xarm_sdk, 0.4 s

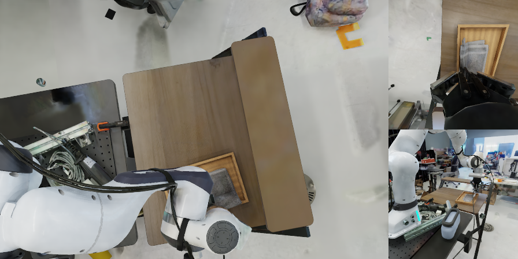R 618 -194 110, 0 0 -100, -17 99 0, 9. Camera 575 -46 1121, 2 12 -99, 99 -13 0
arm.set_servo_cartesian([618.2, -194.1, 109.9, 179.8, 0.0, -170.1])
arm.set_gripper_position(88)

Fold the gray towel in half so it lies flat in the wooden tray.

arm.set_servo_cartesian([604.4, -123.7, 106.5, 179.8, 0.0, -170.2])
arm.set_gripper_position(0)
